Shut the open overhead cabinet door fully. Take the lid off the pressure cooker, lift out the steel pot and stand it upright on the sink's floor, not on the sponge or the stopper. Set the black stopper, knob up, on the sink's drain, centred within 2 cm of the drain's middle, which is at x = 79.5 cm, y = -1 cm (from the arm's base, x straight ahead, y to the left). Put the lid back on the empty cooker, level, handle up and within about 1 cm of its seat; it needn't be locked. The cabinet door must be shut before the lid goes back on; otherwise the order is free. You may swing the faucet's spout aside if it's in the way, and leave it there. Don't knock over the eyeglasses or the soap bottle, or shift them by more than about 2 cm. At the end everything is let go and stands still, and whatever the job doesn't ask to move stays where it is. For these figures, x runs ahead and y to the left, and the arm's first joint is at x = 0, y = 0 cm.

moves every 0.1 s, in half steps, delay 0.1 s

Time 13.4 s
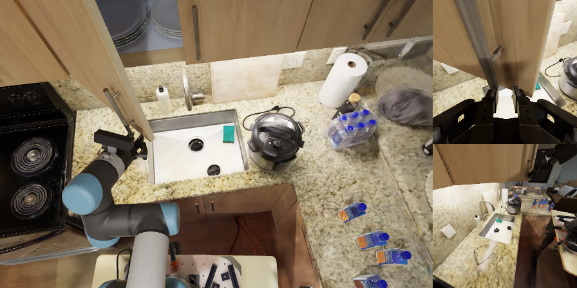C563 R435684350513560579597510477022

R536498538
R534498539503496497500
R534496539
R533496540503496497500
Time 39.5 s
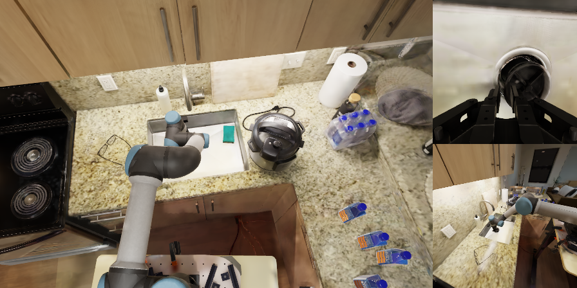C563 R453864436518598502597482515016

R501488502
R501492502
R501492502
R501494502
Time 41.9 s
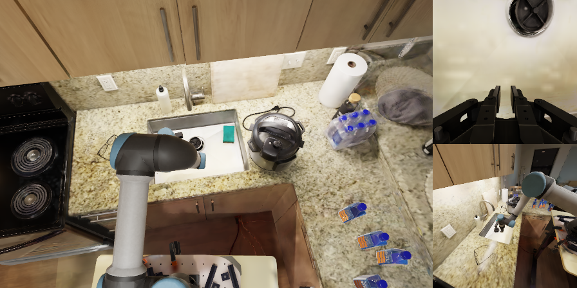C563 R449848401518598502597482515016

R495498494
R497500497
R496500498
hold
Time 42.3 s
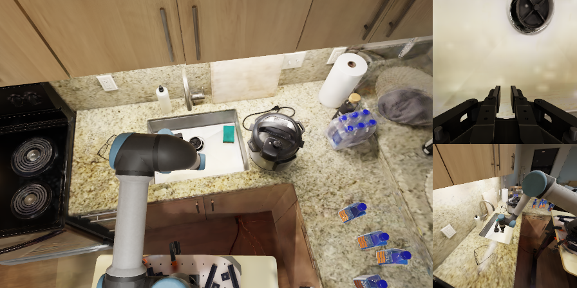C563 R449848400518598502597482515016

R505494506501504502500
R527476522501514502500
R558450545503530503500
R599414570505548506500
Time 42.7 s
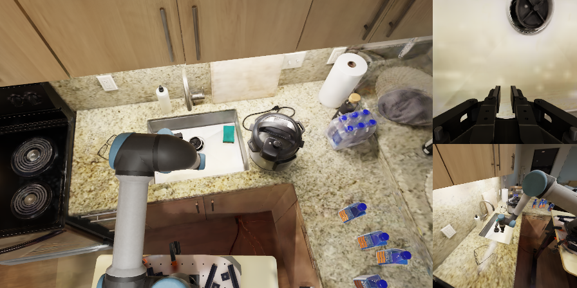C563 R450846402517598502598482512016

R643376590507568508500
R687336605508586509500
R657362583507572508500
R686334582508582509500
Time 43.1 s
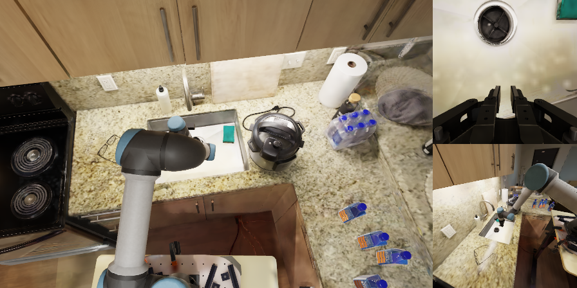C563 R467831412515599500598485484016

R715304573508594509500
R679338556507576508500
R711302547508590509500
R658350529505566506500
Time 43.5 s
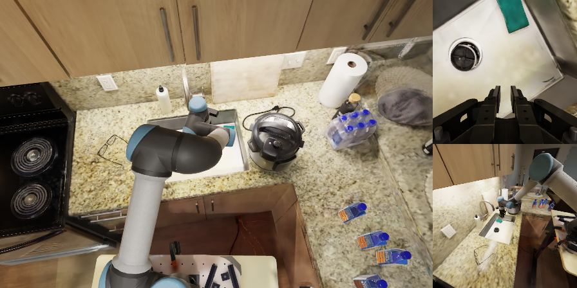C563 R489811420511599498587490451016

R693312517507582508500
R648354509505562506500
R683312494507578508500
R641354491505560506500
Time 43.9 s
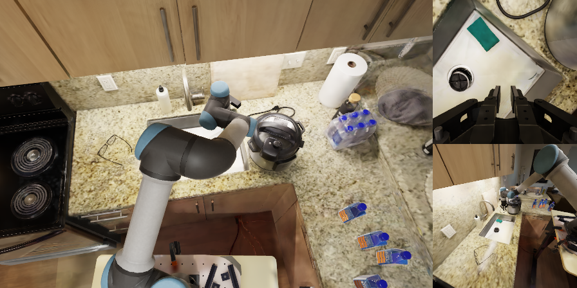C563 R509791422508600498569493428016

R672314475505576506500
R690286456507586508500
R657322461505572506500
R664304444505578506500
